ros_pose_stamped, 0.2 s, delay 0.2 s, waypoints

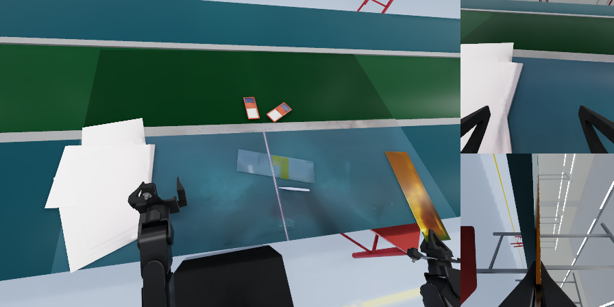R 176 -705 3, 94 -35 -1, 0 -1 100, 3. L 450 233 81, 93 2 -36, 3 -100 2, 99. Camera 272 111 647, 41 -17 -90, -15 -98 12
right_pose: {position: {x: 0.1762, y: -0.7051, z: 0.0028}, orientation: {x: 0.585, y: 0.401, z: 0.406, w: 0.576}}
right_gripper: {position: 0.0029}
left_pose: {position: {x: 0.4497, y: 0.2333, z: 0.0814}, orientation: {x: 0.825, y: 0.020, z: 0.564, w: 0.001}}
left_gripper: {position: 0.0994}

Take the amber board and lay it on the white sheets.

right_pose: {position: {x: 0.1743, y: -0.7036, z: 0.0737}, orientation: {x: 0.582, y: 0.405, z: 0.402, w: 0.579}}
right_gripper: {position: 0.0000}
left_pose: {position: {x: 0.4497, y: 0.2333, z: 0.0812}, orientation: {x: 0.826, y: 0.020, z: 0.564, w: 0.001}}
